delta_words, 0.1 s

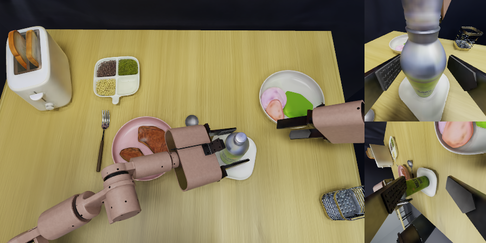R 261 675 227, -71 68 15, 67 73 -14, 70. L 120 681 184, 87 41 28, 31 0 -95, 82. Camera 802, -3 94 35, 100 4 0

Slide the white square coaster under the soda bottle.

R right 0 open 1 L left 2 down 2 away 2 tipaway 0 open 1
